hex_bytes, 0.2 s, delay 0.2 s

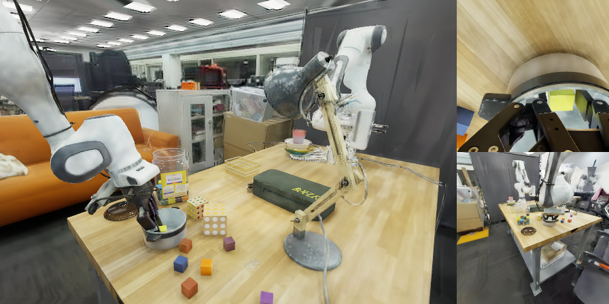R -202 408 561, 29 96 7, -20 -1 98, 36. Camera 440, 0 29 96, 100 -1 0

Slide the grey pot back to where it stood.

8247FC7C97FDA8279F96C
